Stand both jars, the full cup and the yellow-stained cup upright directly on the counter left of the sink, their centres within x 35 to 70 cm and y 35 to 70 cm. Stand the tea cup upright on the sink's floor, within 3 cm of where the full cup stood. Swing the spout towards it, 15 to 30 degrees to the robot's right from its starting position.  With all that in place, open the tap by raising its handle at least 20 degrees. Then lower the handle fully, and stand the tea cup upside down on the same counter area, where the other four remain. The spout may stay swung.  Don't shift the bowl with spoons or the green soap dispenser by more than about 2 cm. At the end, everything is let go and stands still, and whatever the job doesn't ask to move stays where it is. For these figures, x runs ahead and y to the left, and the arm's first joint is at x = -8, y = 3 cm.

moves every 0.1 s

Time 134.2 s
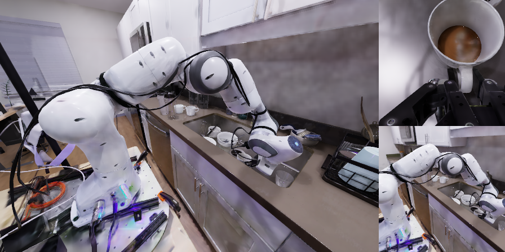C527 R593644388490585552598501517022e513508351

R500499498500501501473
R499498499500501501482
R499498500500501501487
R499498500500500501487
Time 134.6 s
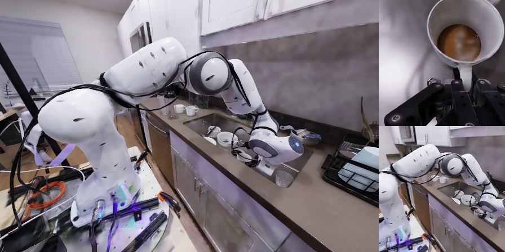C527 R593644387490585552599501517013e513508351

R499498500500500501487
R499498500
R499498500
R499498500
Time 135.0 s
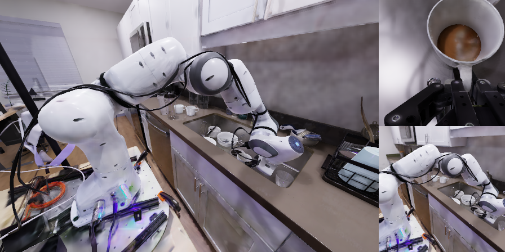C527 R593644387490585551599502517013e513508351

R499498500
R499498500
R499498500
R499498500
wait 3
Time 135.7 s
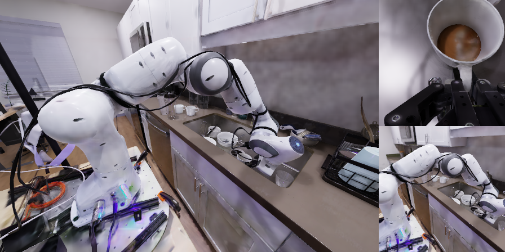C527 R593644387489585552599502517013e513508350

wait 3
R498492498499500499490
R495485496498500498490
R489471493494500497490
R482459489491499495490
R476456490484498494490
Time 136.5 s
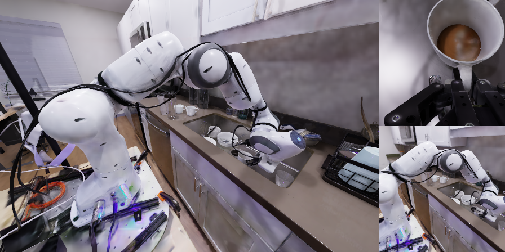C527 R593638386491587548598500518013e510503352

R471458493478497493490
R469465496474496493490
R469471499473495492490
R472477499473495492490
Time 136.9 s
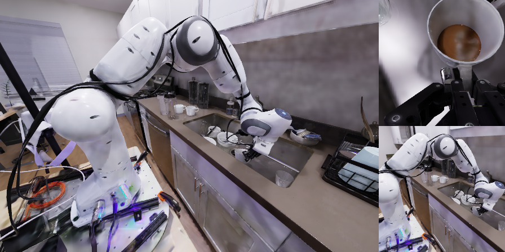C527 R588628386494596526597500523013e502491362

R476480497473495491490
R481482496473496490490
R485483496474496490490
R489484498474496489490
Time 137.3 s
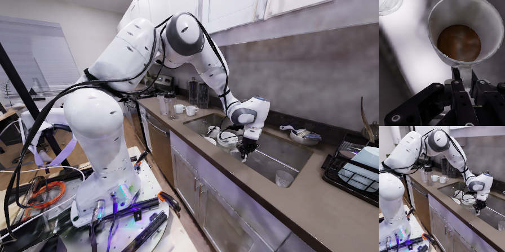C527 R582623387500600499596501528013e491487374

R492485500475495489490
R496488501475495488490
R499493502475494488490
R502497503474494489490
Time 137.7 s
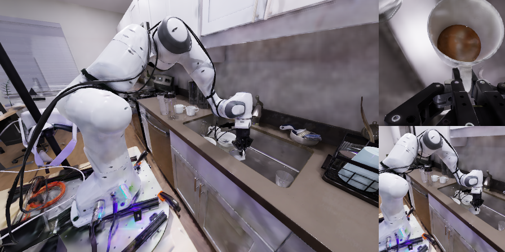C527 R580619388509596474595499532013e481488386

R504500504474494489490
R508500506473494489490
R512499508473494488490
R514499510474494488490
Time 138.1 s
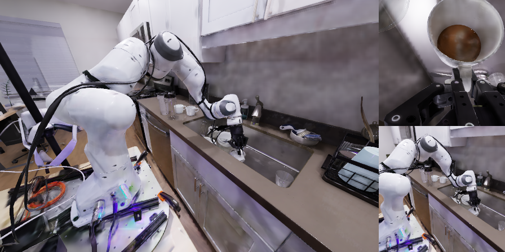C527 R578619390518585451593500536013e473497396

R515499511474494489490
R515500510477494490490
R515501510479494491490
R514506508484495493490
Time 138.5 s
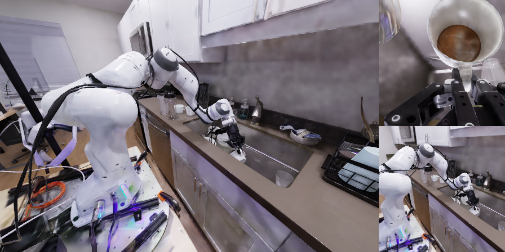C527 R579620392527571435592500538013e468508403

R513511506489495495490
R512514504493496497490
R510514503495496498490
R509511503497497499490
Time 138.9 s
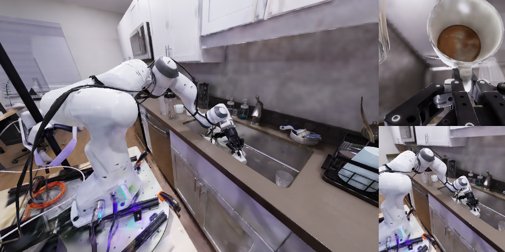C527 R580624393530566431592499539013e467516405

R508510503498497500490
R508509503
R507507503
R506508504
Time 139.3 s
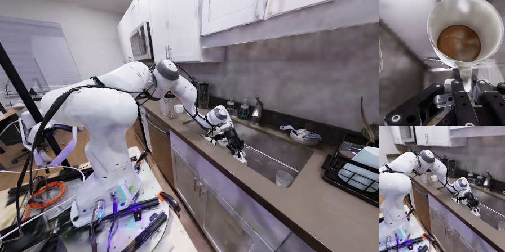C527 R581626392531565430592499540013e468518405

R505510504
R504509505
R503508505
R503507505
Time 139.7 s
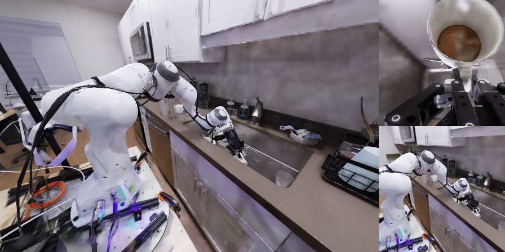C527 R582627392532564430591499540013e468520405

R503505505
R503505505
R502504504
R502503502
